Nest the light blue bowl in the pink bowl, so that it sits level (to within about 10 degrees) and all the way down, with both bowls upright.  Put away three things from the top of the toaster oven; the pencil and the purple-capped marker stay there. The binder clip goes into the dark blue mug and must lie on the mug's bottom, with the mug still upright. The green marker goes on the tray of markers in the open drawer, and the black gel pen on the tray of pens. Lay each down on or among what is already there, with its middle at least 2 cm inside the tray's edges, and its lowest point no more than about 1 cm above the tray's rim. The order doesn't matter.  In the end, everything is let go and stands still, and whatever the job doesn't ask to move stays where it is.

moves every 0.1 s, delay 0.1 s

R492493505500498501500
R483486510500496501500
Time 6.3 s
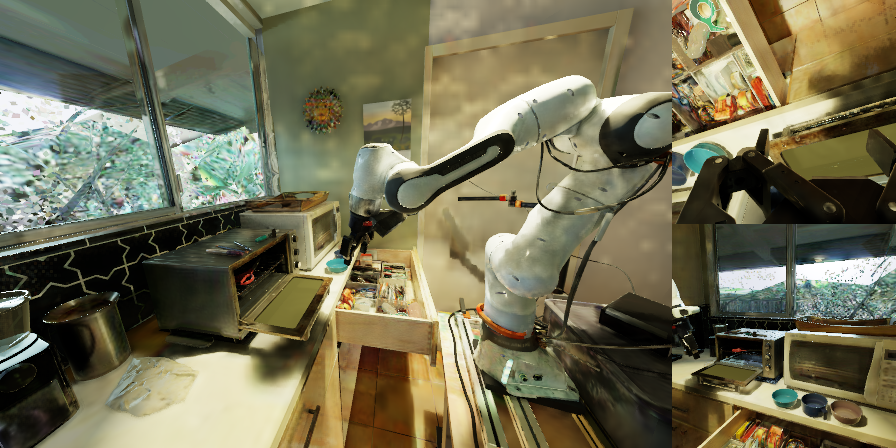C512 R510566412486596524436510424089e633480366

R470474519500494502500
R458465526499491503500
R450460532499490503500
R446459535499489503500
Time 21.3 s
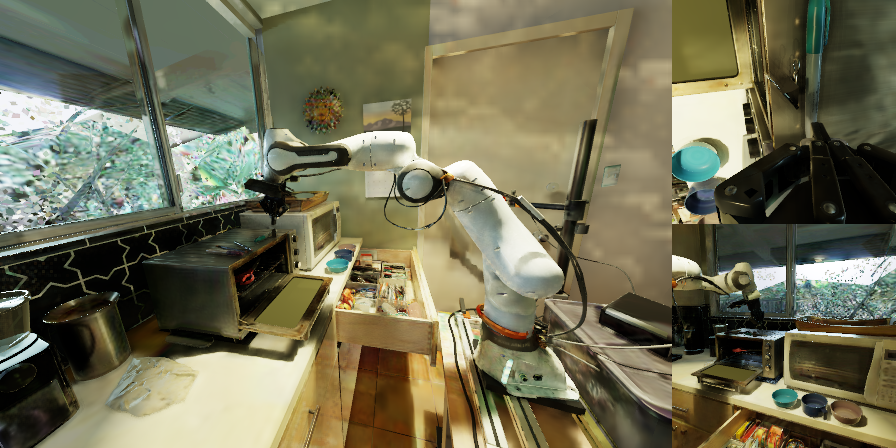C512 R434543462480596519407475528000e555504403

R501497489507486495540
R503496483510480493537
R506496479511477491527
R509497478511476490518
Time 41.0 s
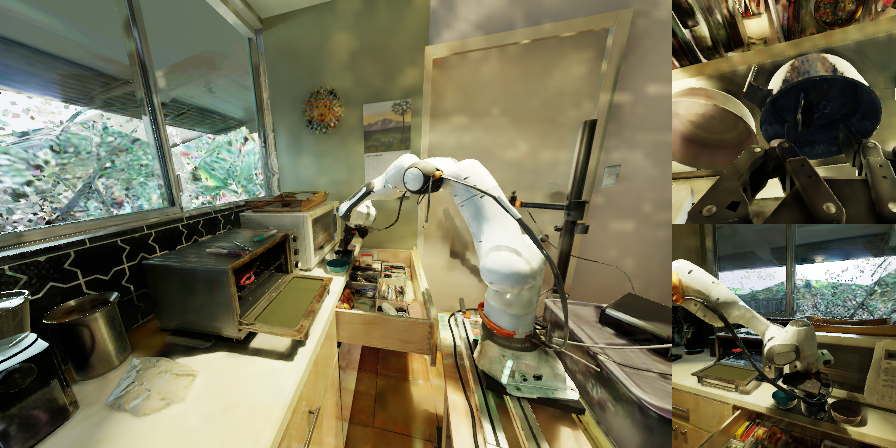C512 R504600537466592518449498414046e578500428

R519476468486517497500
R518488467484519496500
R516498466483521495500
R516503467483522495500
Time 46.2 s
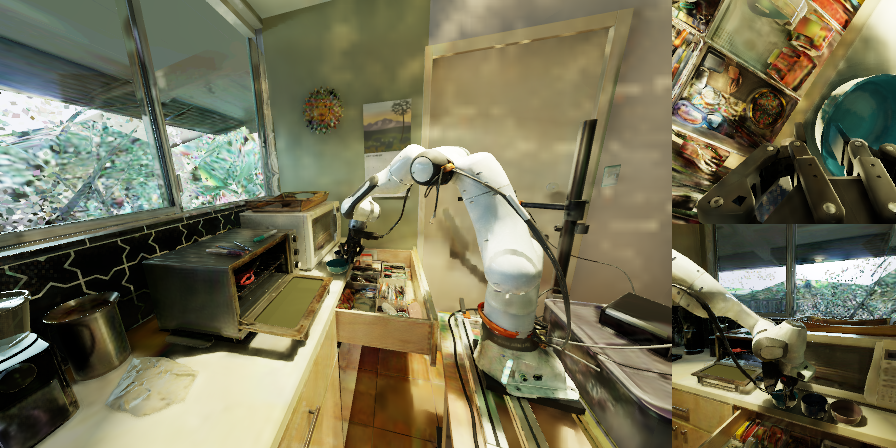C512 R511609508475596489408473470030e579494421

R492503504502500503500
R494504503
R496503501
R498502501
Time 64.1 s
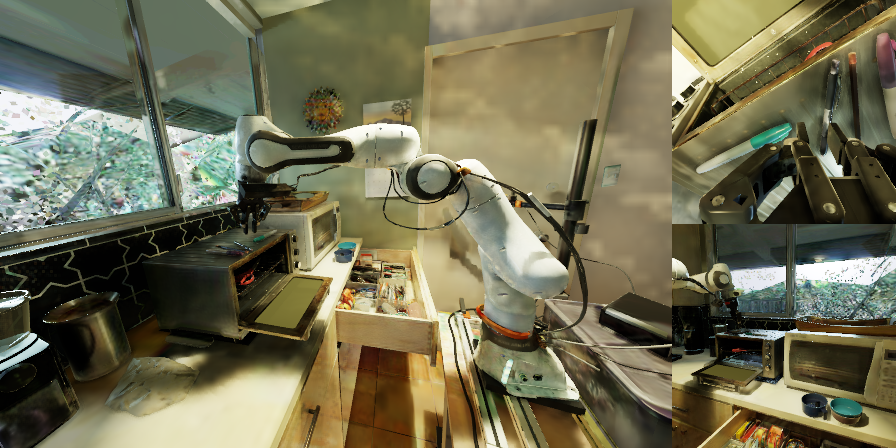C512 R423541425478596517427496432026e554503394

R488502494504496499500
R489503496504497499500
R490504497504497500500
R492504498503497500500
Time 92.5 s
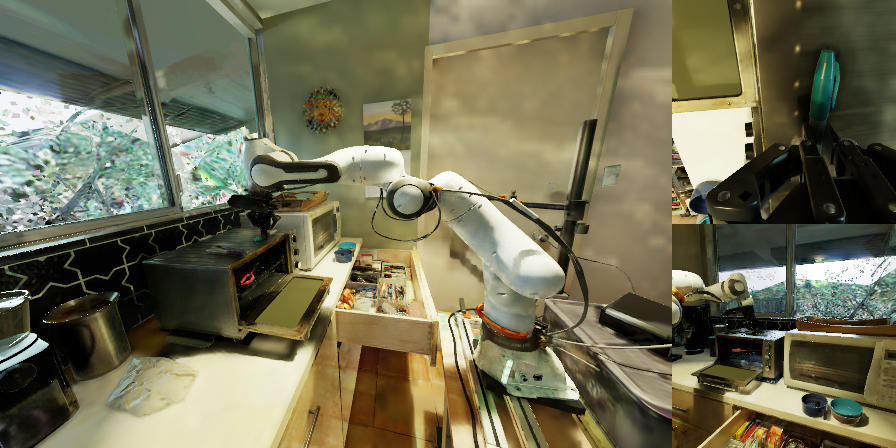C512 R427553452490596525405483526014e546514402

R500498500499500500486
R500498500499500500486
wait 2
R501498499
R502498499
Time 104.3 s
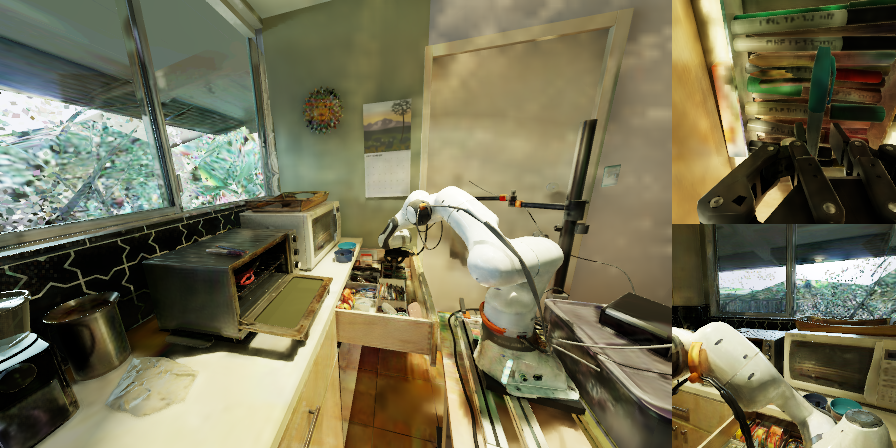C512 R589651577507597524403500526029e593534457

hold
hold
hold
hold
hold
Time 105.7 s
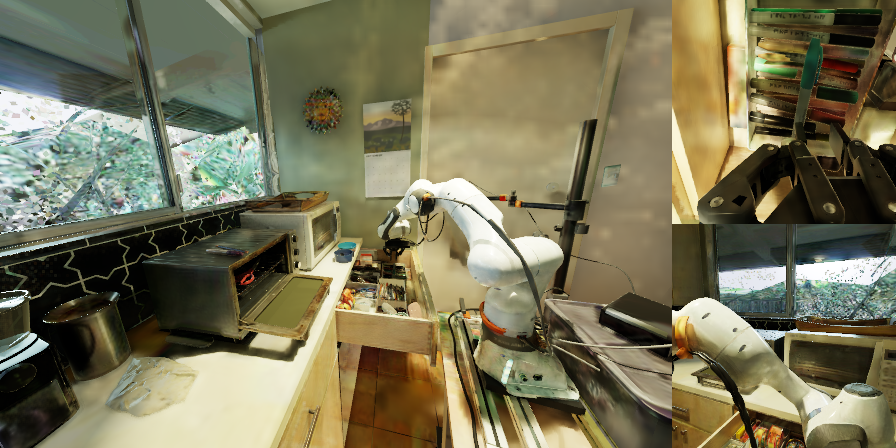C512 R586634574506597523401503511029e594521452

R492477458492474499500
R493480458493474499500
R492481458493474499500
R491482457492473500500
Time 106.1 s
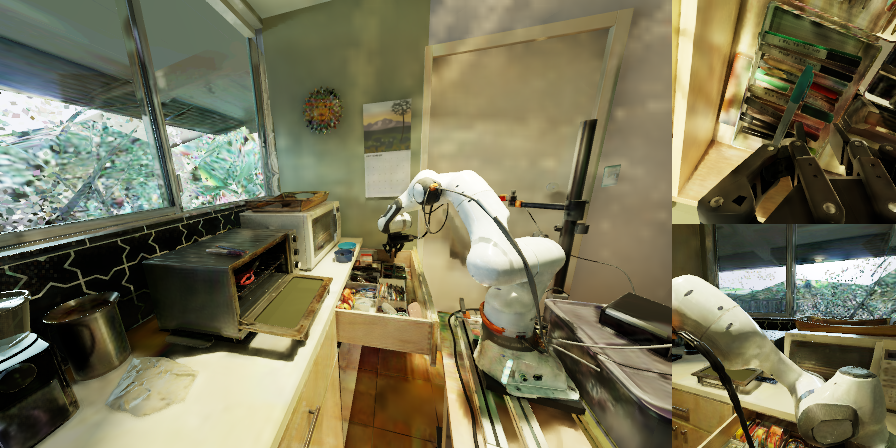C512 R583628565502599516401504486029e597513448

R490481457492473500500
R491482459493474500500
R495486467495481500500
R496489470496483500500
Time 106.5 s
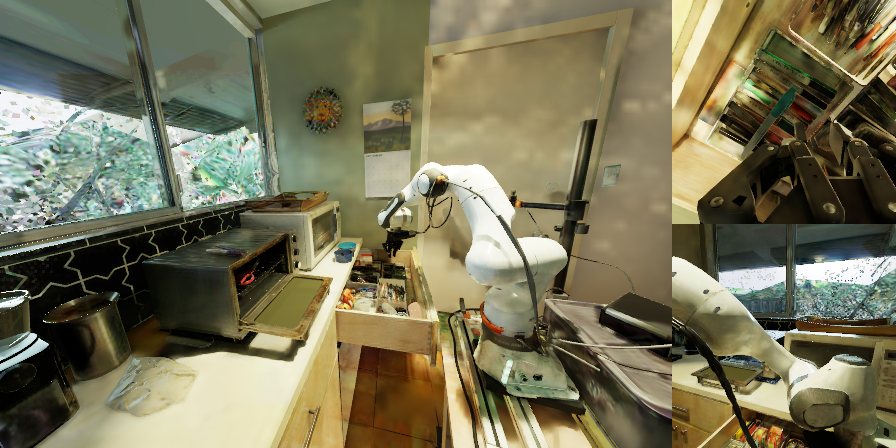C512 R579623556499600509407502463029e599507444

R497491472496485499500
R497493474497486499500
R497493477497488500500
R499494481498490500500
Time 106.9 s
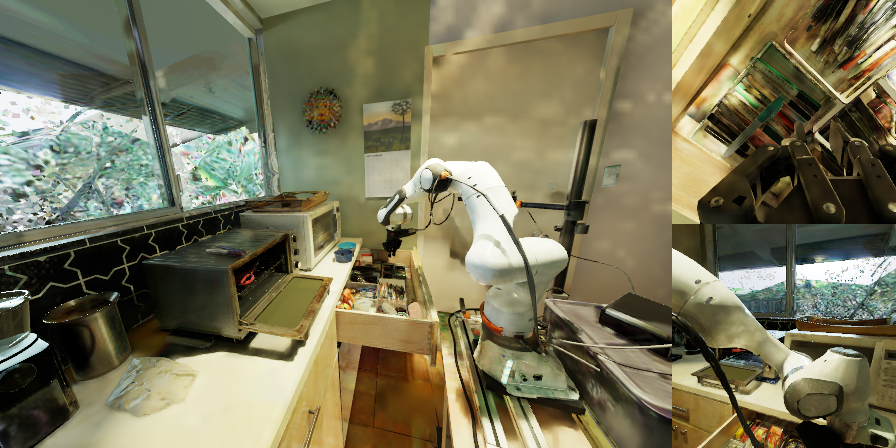C512 R577621551499600506413502452029e600504442

R500495483498491500500
R500495483498492500500
R500495483498491500500
R499495483498491500500
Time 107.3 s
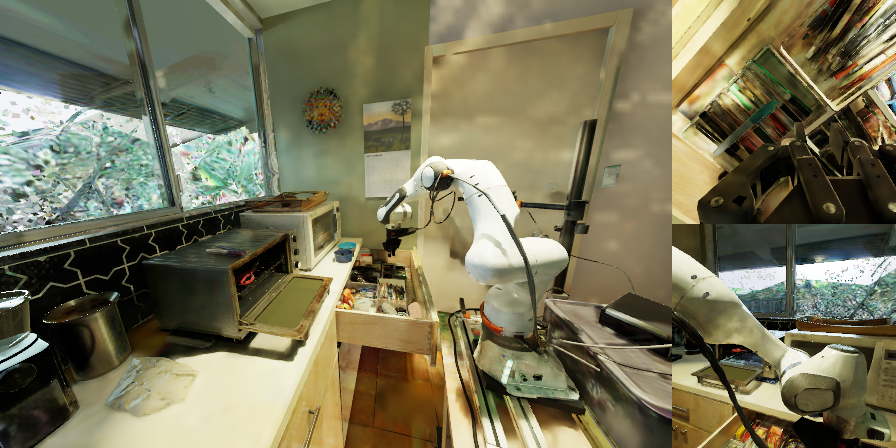C512 R577620549499600504416501446029e600502441

R500495484498493500500
R501497487499495500500
R502498489499496501500
R502499491
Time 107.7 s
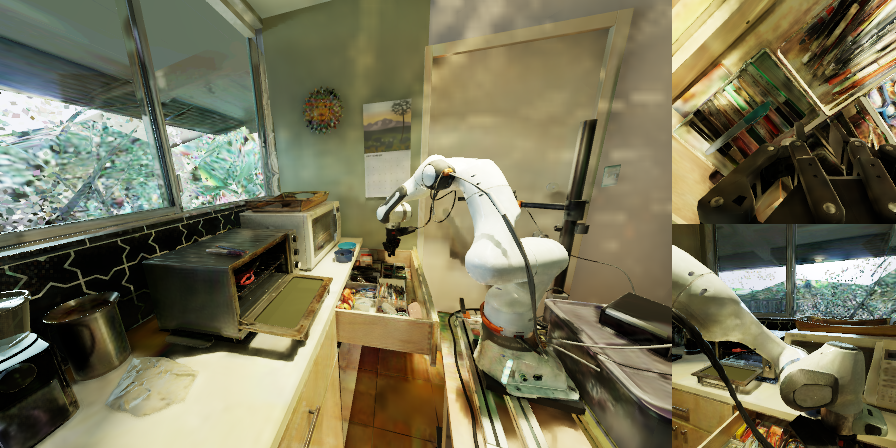C512 R576619547499600502419500442029e600502440

R502499491
R502499492
R501499492
R500499495
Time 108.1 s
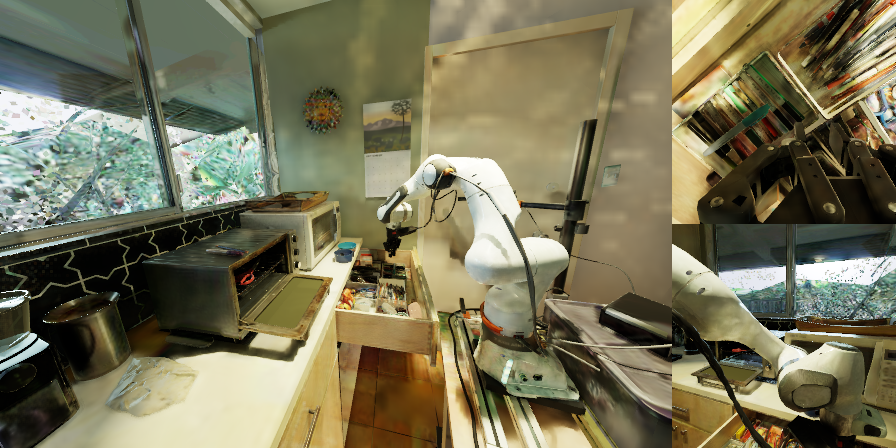C512 R577619545499600501420500440029e601501439

R499499497
hold
R498501502
R498501503
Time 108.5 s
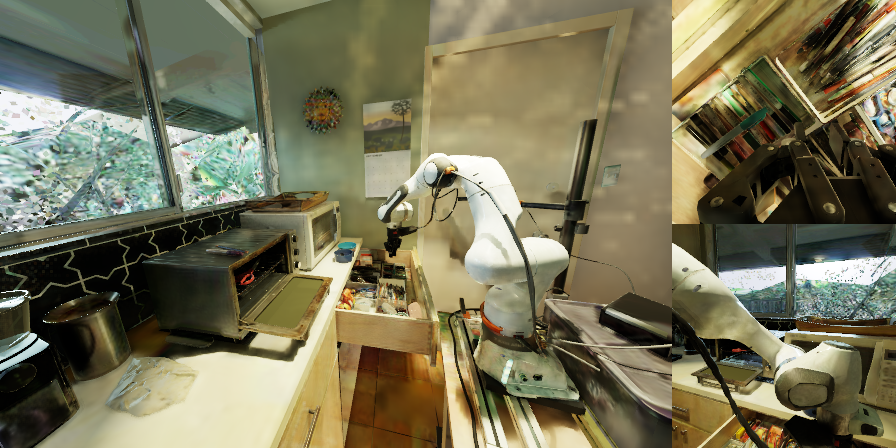C512 R577618544498600501420499440029e601500438

R498501503
R499501503
R499502503
R500502502
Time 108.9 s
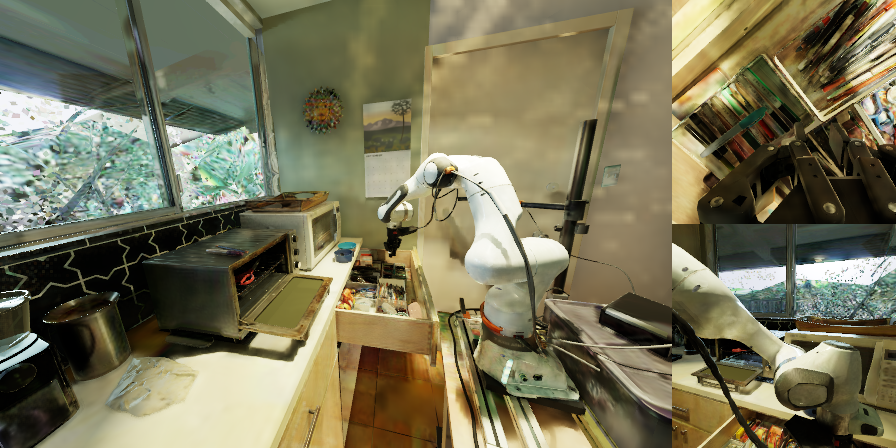C512 R577618544498600502420499440029e601500438

R500502502
R500502502
R500502501
R500502501
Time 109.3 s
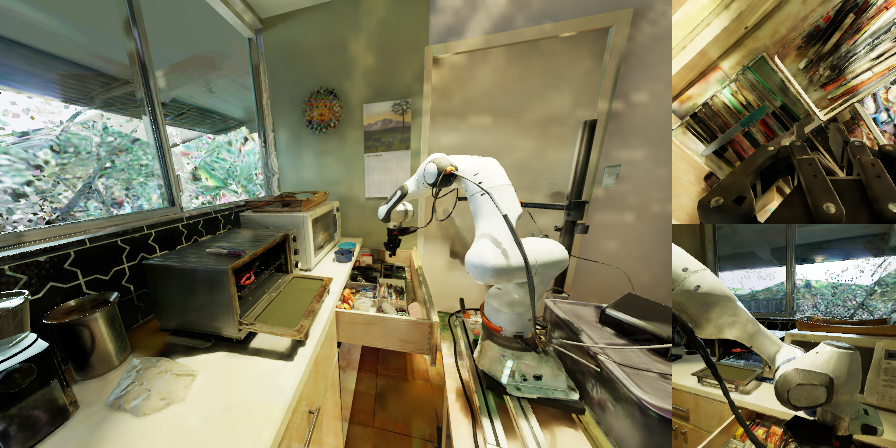C512 R577618544498600502420499440029e601500438

R500502501
R500501501
hold
hold
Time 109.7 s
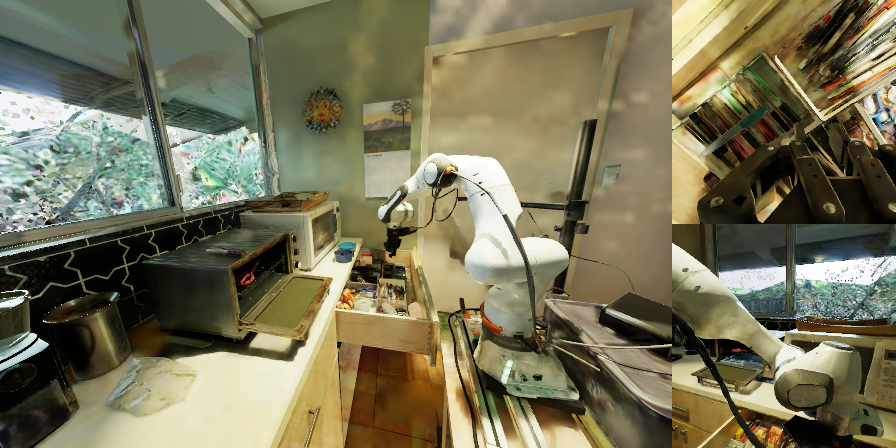C512 R577618544498600502420499440029e601500438

hold
hold
hold
hold
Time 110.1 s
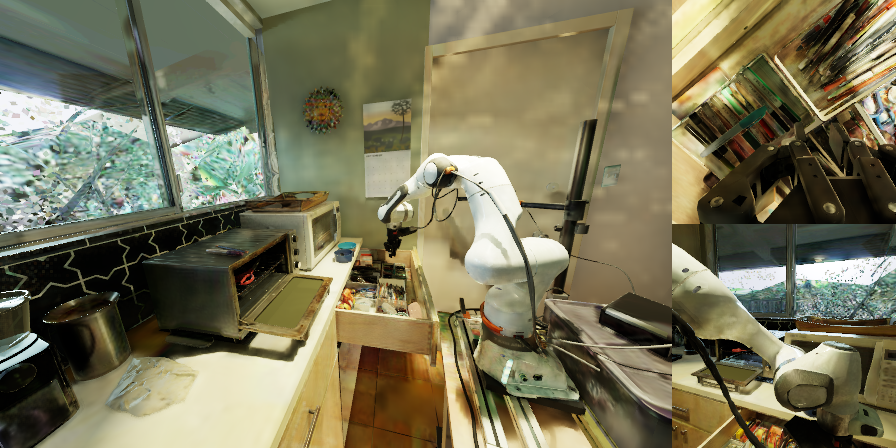C512 R577618544498600502420499440029e601500438

hold
hold
hold
hold
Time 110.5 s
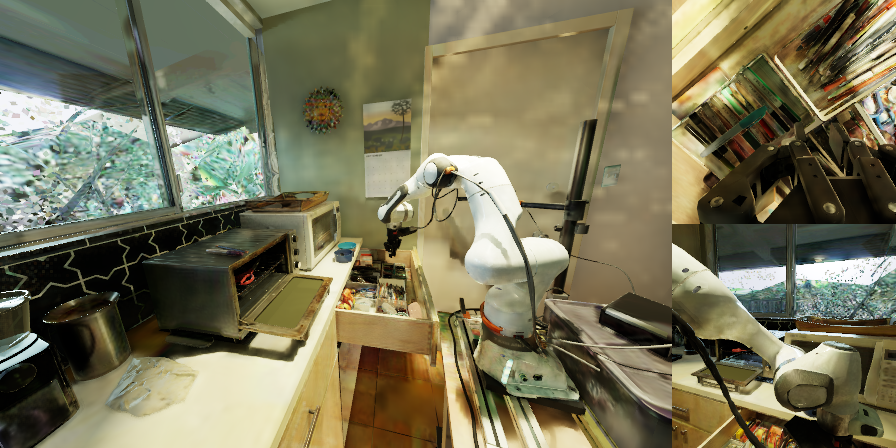C512 R577618544498600502420499440029e601500438

done
